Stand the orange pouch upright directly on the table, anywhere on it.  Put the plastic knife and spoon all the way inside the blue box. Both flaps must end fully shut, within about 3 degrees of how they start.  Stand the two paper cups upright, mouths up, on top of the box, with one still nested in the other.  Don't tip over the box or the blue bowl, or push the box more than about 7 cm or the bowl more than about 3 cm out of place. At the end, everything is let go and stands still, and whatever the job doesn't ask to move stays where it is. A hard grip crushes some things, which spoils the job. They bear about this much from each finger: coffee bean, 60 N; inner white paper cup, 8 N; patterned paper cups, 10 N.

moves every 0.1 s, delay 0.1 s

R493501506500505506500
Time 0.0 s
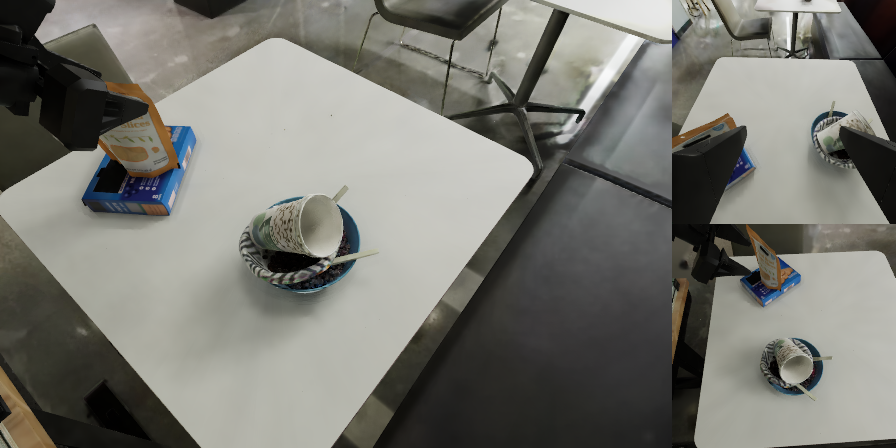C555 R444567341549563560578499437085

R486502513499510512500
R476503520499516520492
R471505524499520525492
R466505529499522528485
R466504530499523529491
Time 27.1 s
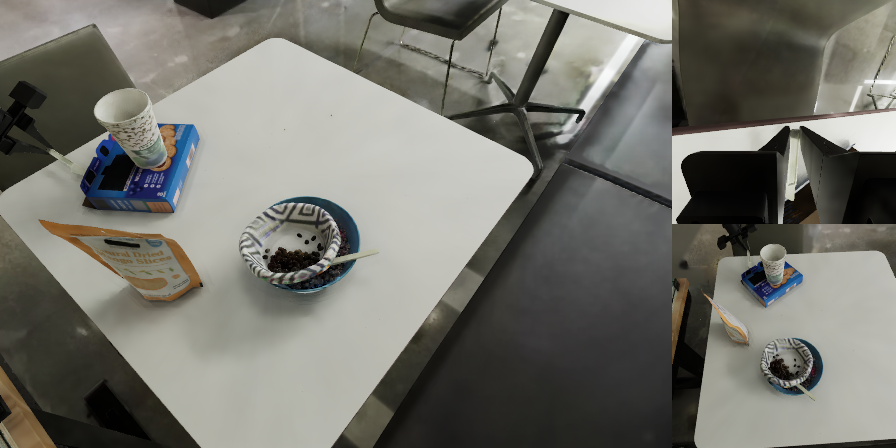C555 R359640392534591523550462578007

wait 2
R511502499497499500493
R522503498495498500493
R530502498496499499493
R530500498
R528501498501499499493
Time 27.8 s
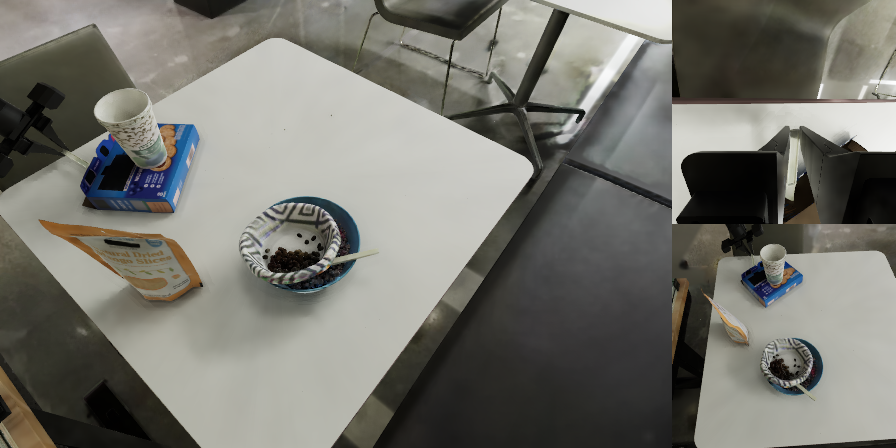C555 R368640391534592519549465580007

R529503498503500498493
R530503499
R531501499
R526498499501500499493
R523498499
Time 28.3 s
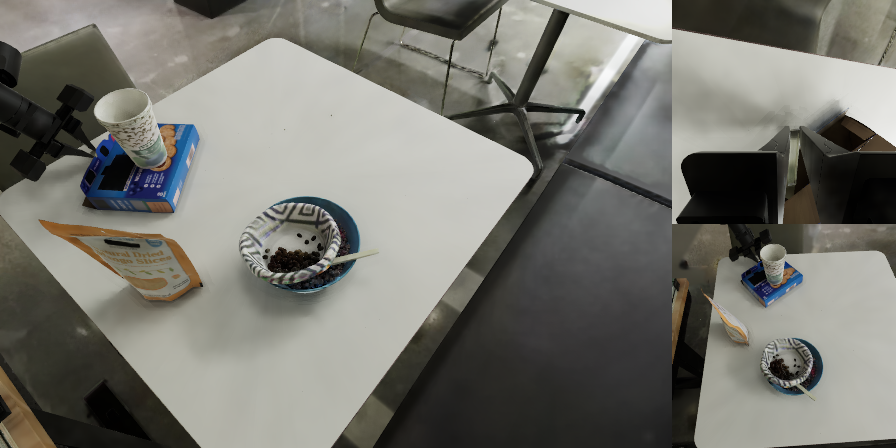C555 R382641391535591522548462579007

R519497499502499499493
R517496499503500498493
R509499499
R502500500
R499500500500499500514
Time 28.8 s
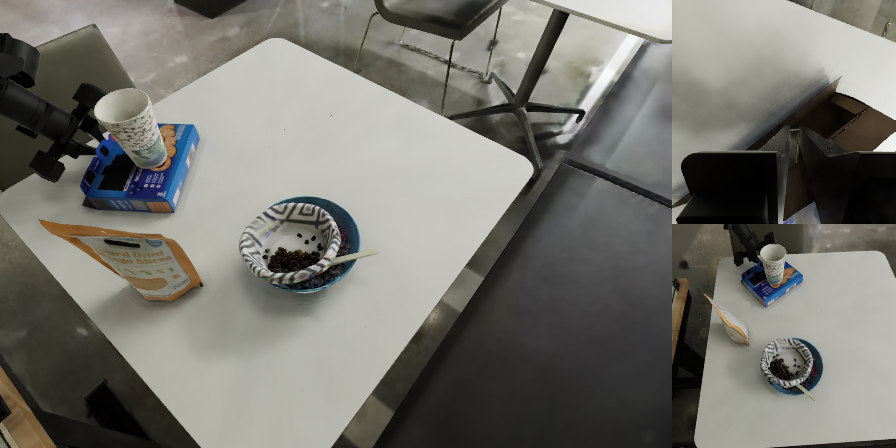C555 R390640390537589525547459578007

R500499500500500500508
R500500500500500500508
R500500500500500500495
hold
hold
